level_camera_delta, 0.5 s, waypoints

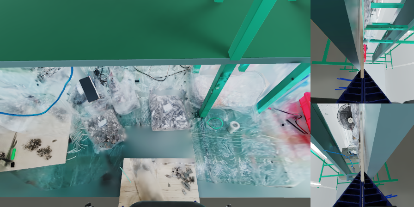R 212 969 -4, -58 5 81, 0 100 -7, 3. L -148 967 -26, 72 5 69, 0 -100 6, 3. Camera 984, 1 87 50, 100 -1 0

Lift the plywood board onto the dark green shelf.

R492346559508499500497 L495348556506500500497
